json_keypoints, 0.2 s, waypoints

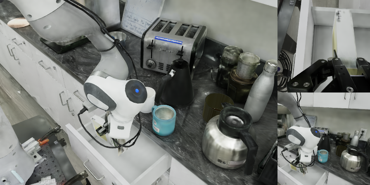R 348 -51 196, -8 50 -86, 98 21 3, 21. Camera 88 -651 925, 43 63 -65, 83 -56 0
{"arm": {"points": [356.8, -110.9, 299.7, 327.6, -55.4, 195.3, 367.7, -47.0, 196.6]}}

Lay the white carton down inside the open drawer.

{"arm": {"points": [371.8, -111.9, 257.3, 341.9, -52.4, 155.5, 381.2, -44.6, 156.4]}}
